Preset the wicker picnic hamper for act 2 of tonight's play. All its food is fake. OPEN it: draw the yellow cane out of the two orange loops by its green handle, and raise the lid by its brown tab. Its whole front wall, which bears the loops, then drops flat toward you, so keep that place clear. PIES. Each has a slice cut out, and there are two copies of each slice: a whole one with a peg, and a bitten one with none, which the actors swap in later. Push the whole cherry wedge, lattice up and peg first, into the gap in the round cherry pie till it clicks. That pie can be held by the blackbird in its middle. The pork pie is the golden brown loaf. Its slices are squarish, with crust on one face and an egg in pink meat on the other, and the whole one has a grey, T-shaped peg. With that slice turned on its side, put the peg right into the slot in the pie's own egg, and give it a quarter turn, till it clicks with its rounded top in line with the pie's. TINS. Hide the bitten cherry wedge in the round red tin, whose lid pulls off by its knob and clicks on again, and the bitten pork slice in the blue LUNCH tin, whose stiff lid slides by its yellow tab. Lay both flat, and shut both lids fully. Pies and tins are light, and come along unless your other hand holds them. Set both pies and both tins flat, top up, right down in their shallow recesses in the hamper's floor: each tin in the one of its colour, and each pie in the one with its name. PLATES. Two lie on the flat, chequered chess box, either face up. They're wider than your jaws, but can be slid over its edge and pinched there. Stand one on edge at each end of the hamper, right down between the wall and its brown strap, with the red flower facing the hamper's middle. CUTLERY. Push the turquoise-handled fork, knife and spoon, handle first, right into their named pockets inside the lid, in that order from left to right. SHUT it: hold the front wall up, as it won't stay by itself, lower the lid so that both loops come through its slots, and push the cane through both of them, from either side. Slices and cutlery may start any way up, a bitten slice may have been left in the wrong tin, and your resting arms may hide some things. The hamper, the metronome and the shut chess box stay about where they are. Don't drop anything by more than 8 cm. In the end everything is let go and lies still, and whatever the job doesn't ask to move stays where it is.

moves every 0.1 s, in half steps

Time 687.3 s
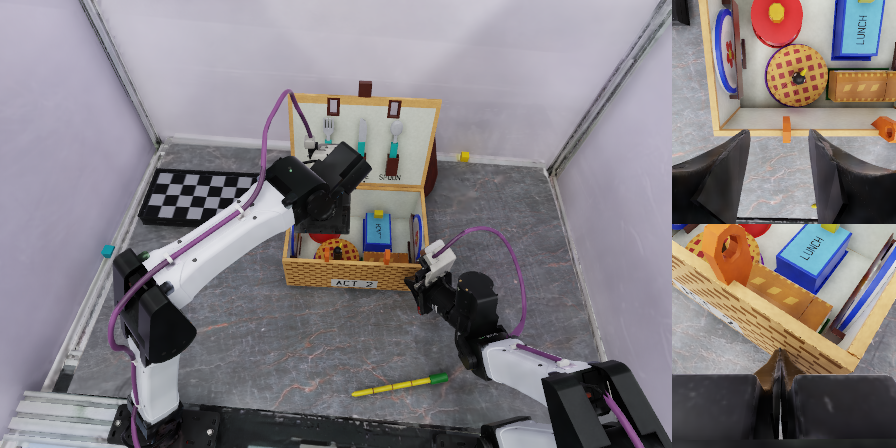C557 R543702355448536577583500556000 L499668367507581558600496493049

L553466544540530486500
L555476545541530489500
L558478548545528491500
L559474551547528491500
L561468551550526490500
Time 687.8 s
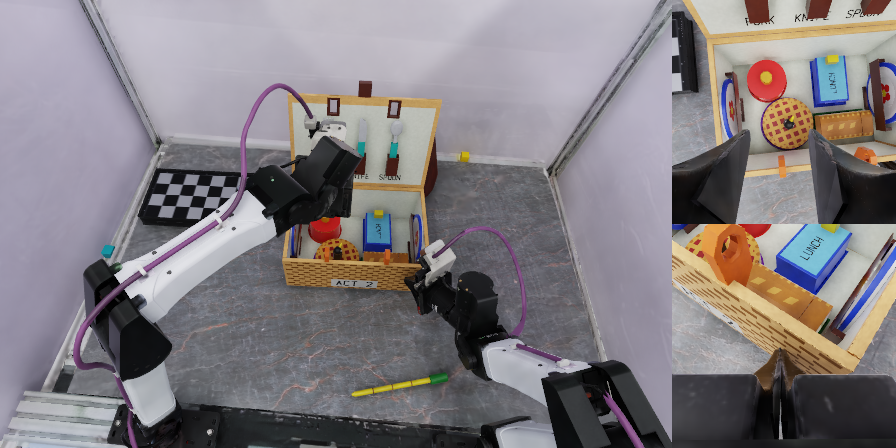C557 R543702355448536577583500556000 L501658375517561577598495483049

L562462554552524489500
L562462554554522490500
L560462553554520490500
L560462553556516491500
L557460552556514491500
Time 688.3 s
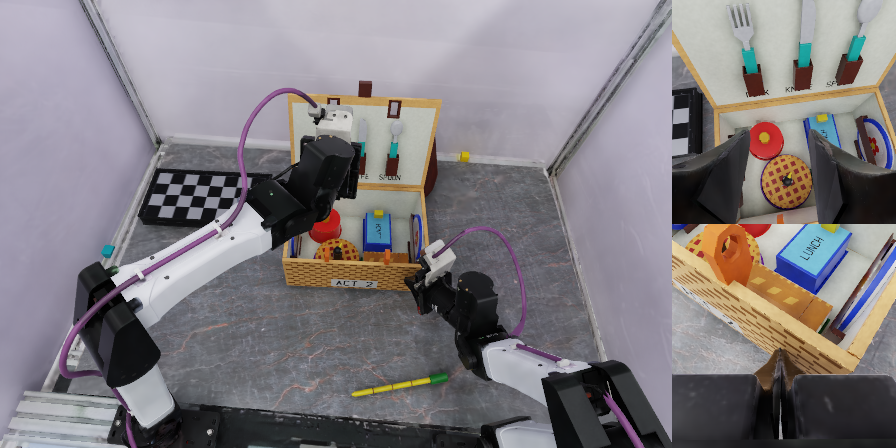C557 R543702355448536577583500556000 L505648386521534592598498478049

L555460551558510491500
L553462550557508493500
L552468552557504493500
L556484553554502496500
L557506556550500499500
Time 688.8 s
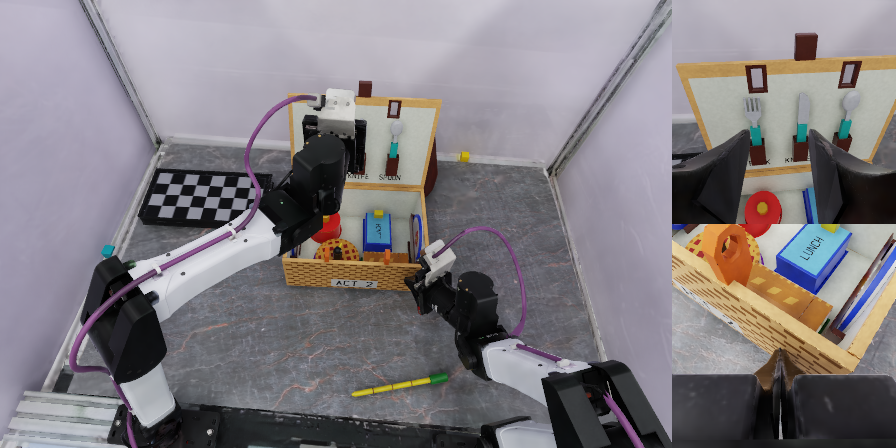C557 R543702355448536577583500556000 L507634395516499599599498484049

L557518556547498502500
L557522556544496503500
L558518554544496503500
L550508536536500502500
L546502530532502500500
